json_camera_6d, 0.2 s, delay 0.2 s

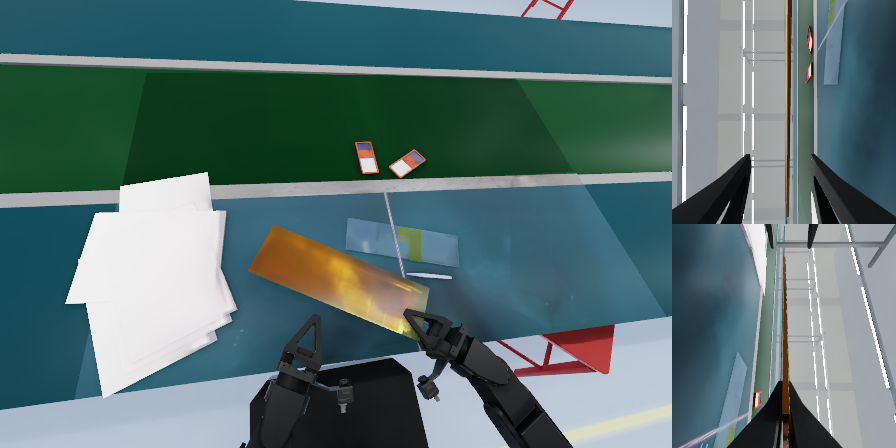R 146 182 532, -81 -56 18, 11 -44 -89, 3. L -40 185 500, 33 -83 44, -12 43 90, 45. Camera 647, 12 -43 -90
{"right": {"position": [0.146, 0.182, 0.532], "rotation": [-0.584, 0.699, -0.413, 0.106, -0.439, -0.892], "gripper": 0.003}, "left": {"position": [-0.040, 0.185, 0.500], "rotation": [0.937, 0.346, -0.045, -0.116, 0.430, 0.895], "gripper": 0.045}}

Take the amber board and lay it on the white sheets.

{"right": {"position": [0.134, 0.177, 0.529], "rotation": [-0.566, 0.714, -0.412, 0.113, -0.428, -0.897], "gripper": 0.000}, "left": {"position": [-0.039, 0.185, 0.499], "rotation": [0.936, 0.349, -0.045, -0.117, 0.428, 0.896], "gripper": 0.045}}
